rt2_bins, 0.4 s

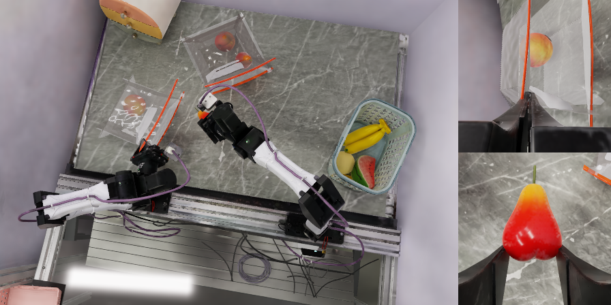R 276 93 145, 41 62 -67, 84 -54 0, 50. L 172 289 181, 93 13 -35, -18 -67 -72, 2. Camera -52 -11 1371, 19 3 -98, 17 -99 0

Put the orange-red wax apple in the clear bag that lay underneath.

0 129 145 115 140 123 157 126 128 128 128 128 128 128 253
